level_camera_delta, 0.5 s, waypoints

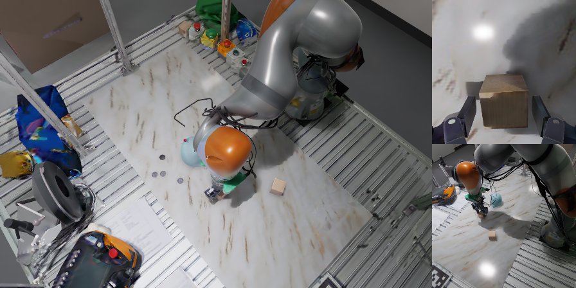R 41 1083 351, 0 100 0, 76 0 65, 67. Camera 1121, 2 89 45, 100 -2 0

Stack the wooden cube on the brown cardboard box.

R500502501500500500442
